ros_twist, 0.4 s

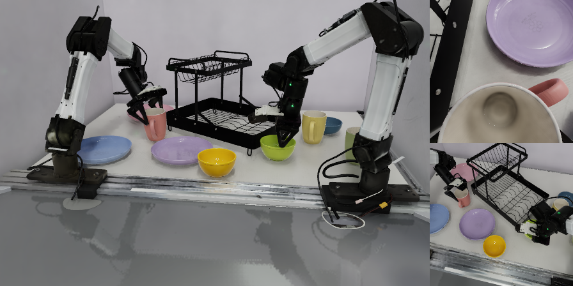R 187 -186 85, 12 15 -98, -99 1 -12, 36. L 362 254 78, -22 -55 -81, -90 43 -4, 81. Camera -853 -112 498, 92 11 -38, 12 -99 0

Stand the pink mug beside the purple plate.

right_twist: {linear: {x: 0.000, y: 0.000, z: 0.000}, angular: {x: 0.00, y: 0.00, z: 0.00}}
right_gripper: {position: 0.036}
left_twist: {linear: {x: -0.001, y: -0.001, z: 0.000}, angular: {x: 0.00, y: 0.00, z: 0.00}}
left_gripper: {position: 0.040}
